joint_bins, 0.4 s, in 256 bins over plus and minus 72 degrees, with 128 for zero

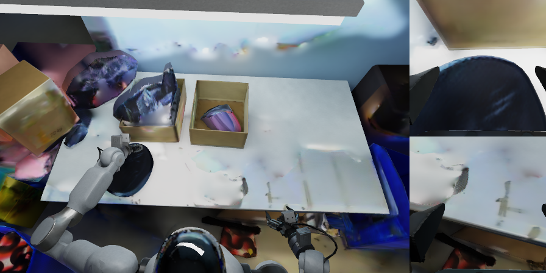R joints -120 71 71 135 24 -29 -34, 293 -334 179, 77 22 -60, 27 -96 -1, 98. L joints 28 -31 13 -90 -83 41 -27, 612 401 115, 63 1 -77, 2 -100 1, 98. Camera 27 -26 1308, 48 3 -88, 6 -100 0

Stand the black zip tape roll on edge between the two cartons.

128 128 128 128 128 128 128 255 118 124 139 138 127 126 130 255
